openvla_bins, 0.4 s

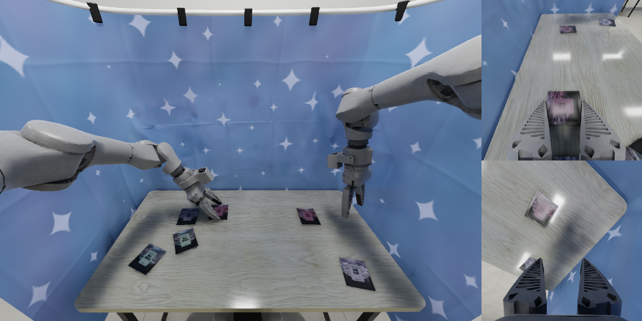R 417 177 656, 14 94 31, 82 -29 49, 97. L -101 218 780, 56 71 42, 1 50 -86, 84. Base. Camera 597, 0 -87 -50

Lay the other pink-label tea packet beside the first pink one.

128 128 128 128 128 128 208 133 123 122 128 128 128 174 128 128 128
